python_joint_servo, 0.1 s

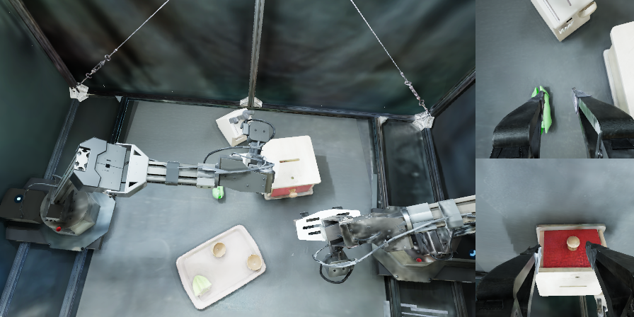R joints 11 -12 37 -23 66 -82, 25 -190 129, 35 6 -94, -23 97 -2, 44. L joints 5 34 -24 34 94 -89, 157 18 139, 55 26 -79, 10 -96 -25, 28. Camera -199 5 940, 42 2 -91, 9 -100 2
right.servo_j([0.192, -0.203, 0.642, -0.393, 1.159, -1.430])
right.gripper.move(0.044)
left.servo_j([0.091, 0.600, -0.422, 0.598, 1.635, -1.550])
left.gripper.move(0.028)

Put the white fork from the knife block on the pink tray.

right.servo_j([0.191, -0.201, 0.645, -0.388, 1.158, -1.434])
right.gripper.move(0.045)
left.servo_j([0.084, 0.676, -0.501, 0.708, 1.688, -1.712])
left.gripper.move(0.027)
